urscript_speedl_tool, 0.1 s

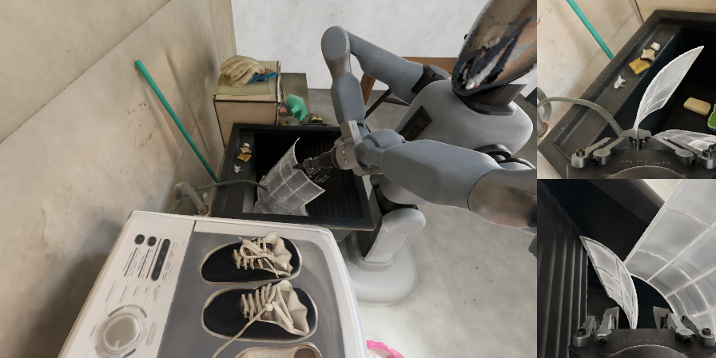R 150 759 551, -70 57 -42, -66 -74 10, 41. L 93 572 500, -62 68 39, 75 38 54, 3. Camera 1015, 0 79 62, 100 0 0

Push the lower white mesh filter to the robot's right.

speedl(in_tool([-0.001, -0.001, 0.067, 0.00, 0.00, 0.00]), a=5) # right
rq_move(169) # right
speedl(in_tool([0.000, 0.000, 0.000, 0.00, 0.00, 0.00]), a=5) # left
rq_move(255) # left
